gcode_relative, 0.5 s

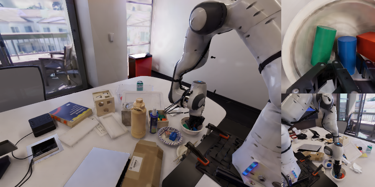R 315 -198 21, -8 -7 -99, -40 -91 9, 30. Camera 50 533 655, 65 -60 -47, -67 -74 2

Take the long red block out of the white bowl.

G91 G1 X0.3 Y0.9 Z2.5 A0.0 B0.1 C-0.1 S0.4
